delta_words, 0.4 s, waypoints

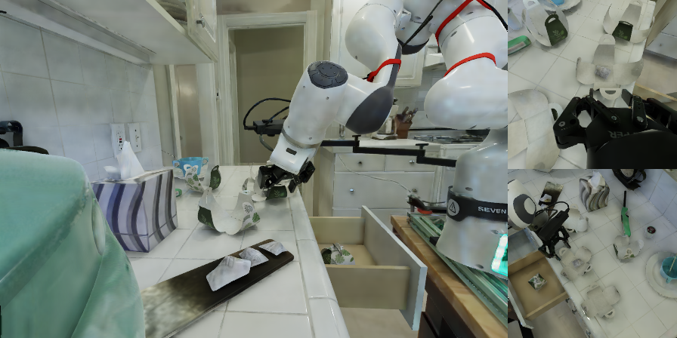R 62 202 641, -19 79 59, 95 -1 32, 69. Camera 450, -1 21 98, 100 2 0

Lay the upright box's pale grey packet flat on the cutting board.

R left 3 up 58 near 6 tipnear 15 cw 1 tipright 4 close 1
